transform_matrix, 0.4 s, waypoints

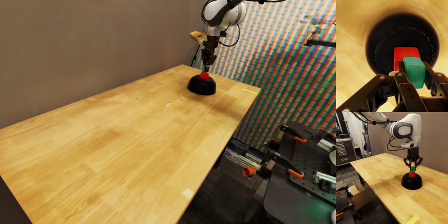R 674 -147 122, 1 -4 -100, 81 -59 3, 24. Camera 262 699 394, 50 -68 -53, -76 -65 11
matrix: 0.591 0.807 0.006 0.674 0.806 -0.590 -0.039 -0.147 -0.028 0.028 -0.999 0.122; gripper: 0.024

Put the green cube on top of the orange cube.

matrix: 0.580 0.815 0.002 0.673 0.815 -0.580 -0.001 -0.144 0.000 0.002 -1.000 0.123; gripper: 0.000
